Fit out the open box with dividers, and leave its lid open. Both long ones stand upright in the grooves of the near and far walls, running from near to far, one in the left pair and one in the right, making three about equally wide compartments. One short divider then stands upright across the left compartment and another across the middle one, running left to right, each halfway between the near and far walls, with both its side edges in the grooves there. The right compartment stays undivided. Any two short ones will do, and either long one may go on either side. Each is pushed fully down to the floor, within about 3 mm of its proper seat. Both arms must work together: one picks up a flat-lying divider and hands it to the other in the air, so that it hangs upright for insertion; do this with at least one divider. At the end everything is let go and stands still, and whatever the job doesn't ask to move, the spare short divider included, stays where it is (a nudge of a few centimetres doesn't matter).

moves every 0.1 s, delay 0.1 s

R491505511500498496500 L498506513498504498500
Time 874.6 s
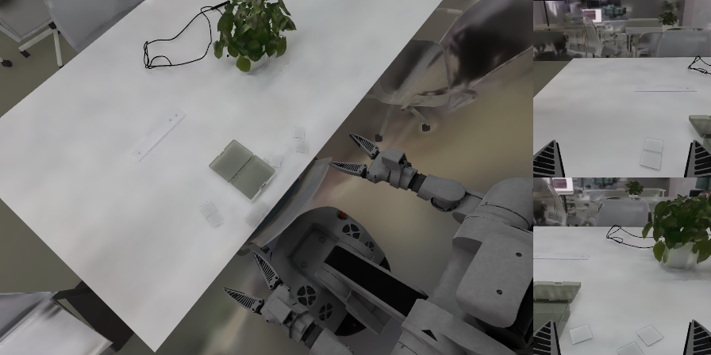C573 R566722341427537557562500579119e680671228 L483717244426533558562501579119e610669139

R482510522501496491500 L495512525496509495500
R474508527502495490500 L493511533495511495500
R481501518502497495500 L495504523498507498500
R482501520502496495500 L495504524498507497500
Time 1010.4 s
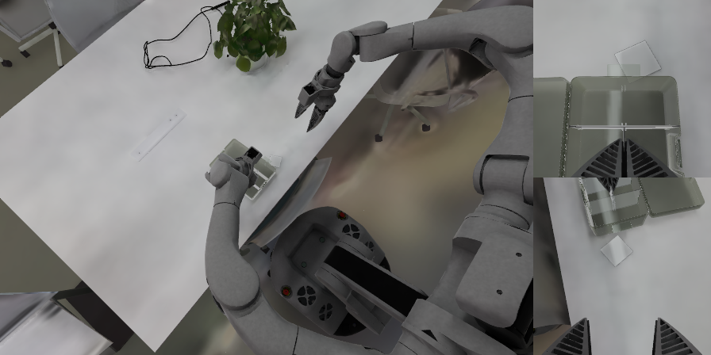C573 R538734371475595483442499581060e633627359 L493765330520594527578501437001e490637239

L499503501
L500503501
L499504501
L499504500
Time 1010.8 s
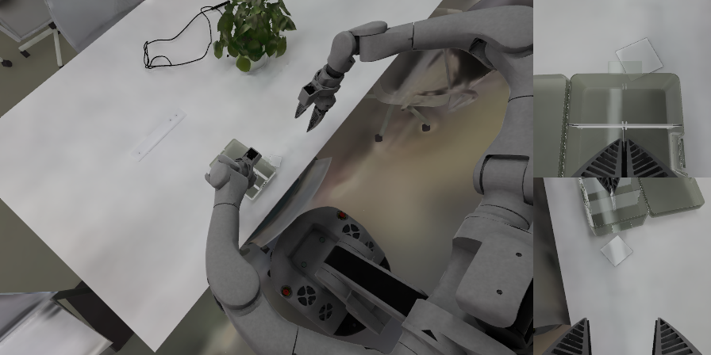C573 R538734371475595483442499581060e633627359 L492766330520594527578501438001e490638239

L500504500
L500502500
hold
hold
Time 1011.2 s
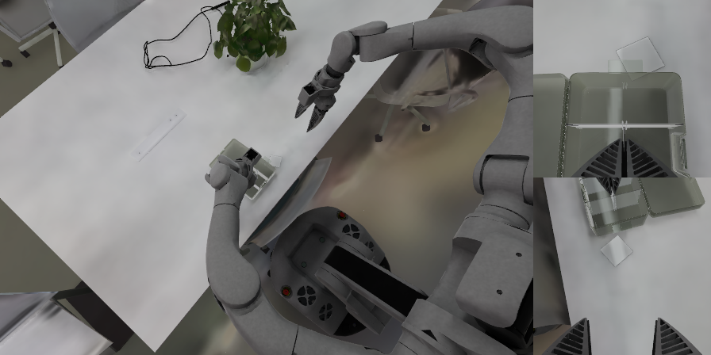C573 R538734371475595483442499581060e633627359 L492767331520594527578501438001e490639239

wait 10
L500501499500500500513
L500501499500500500513
L500501499500500500510
hold
hold
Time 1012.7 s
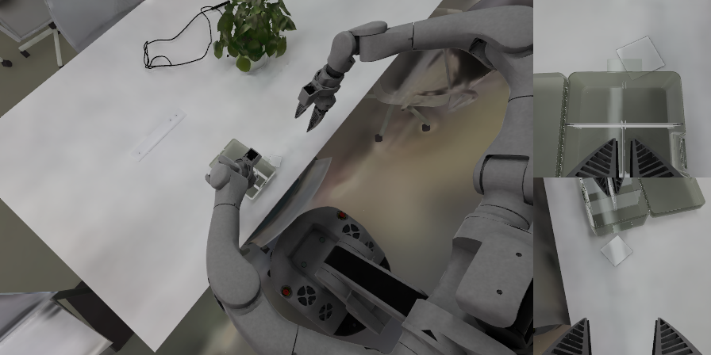C573 R538734371475595483442499581060e633627359 L492767330520594527578501438012e490638239

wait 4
L499479499
L498458497
L486453487500499500540
L477460477500499500540
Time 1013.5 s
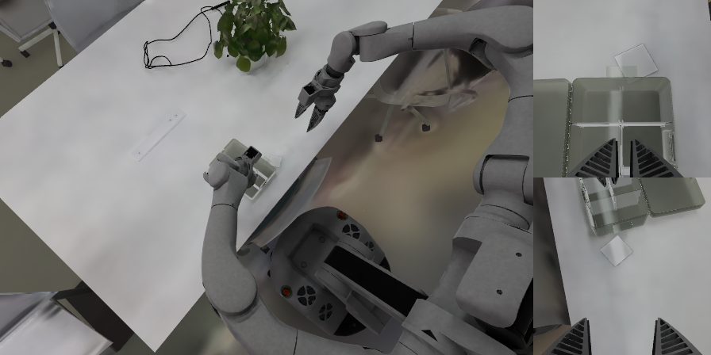C573 R538734371475595483442499581060e633627359 L492759329520594527578501437021e488634236

L483478482500499500540
L492491493500499500524e495498490
L499498498500499500513
L501500498
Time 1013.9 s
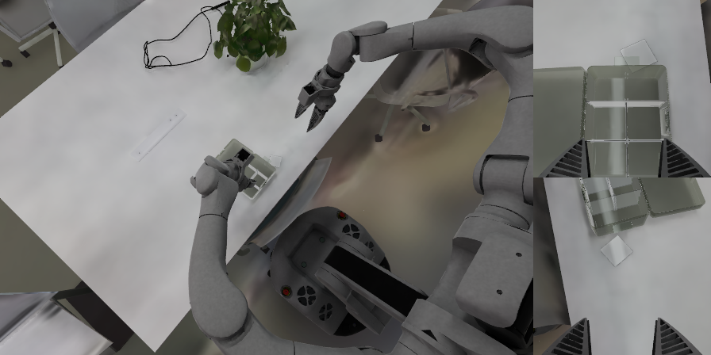C573 R538734371475595483442499581060e633627359 L486751324520594528578502437069e485628229

hold
hold
hold
hold
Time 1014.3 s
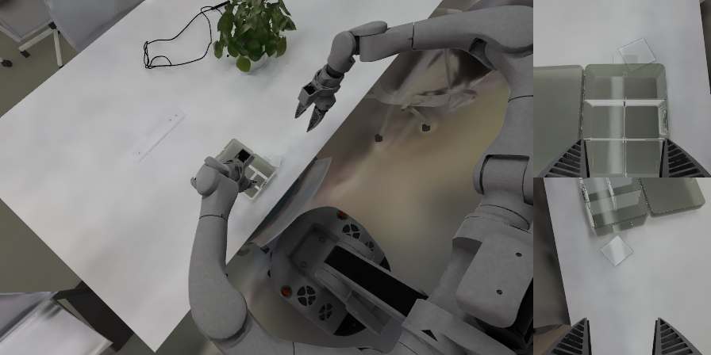C573 R538734371475595483442499581060e633627359 L487751324520594528578502438071e485628228

hold
hold
hold
hold
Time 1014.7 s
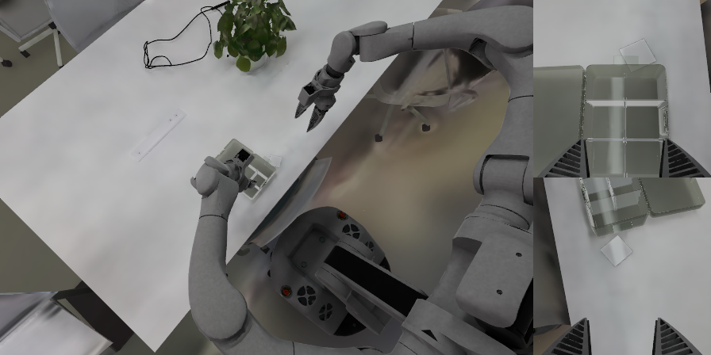C573 R538734371475595483442499581060e633627359 L487751324520594528578502438071e485628228

hold
hold
hold
hold
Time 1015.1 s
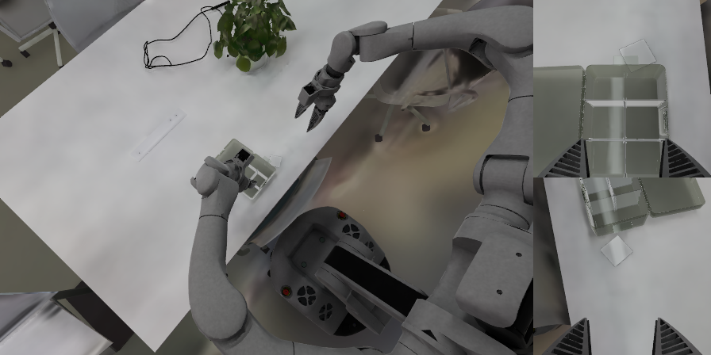C573 R538734371475595483442499581060e633627359 L487751324520594528578502438071e485628228

hold
hold
hold
hold
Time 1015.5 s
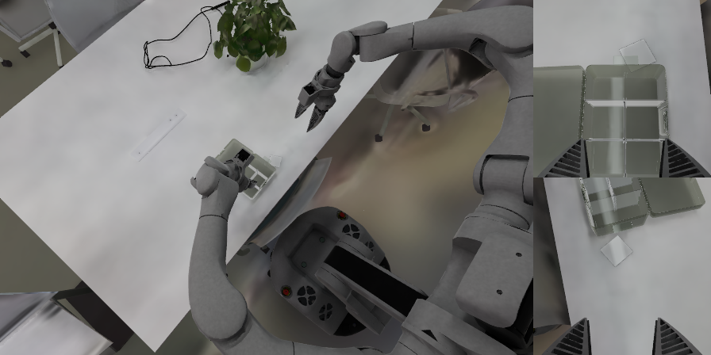C573 R538734371475595483442499581060e633627359 L487751324520594528578502438071e485628228

done
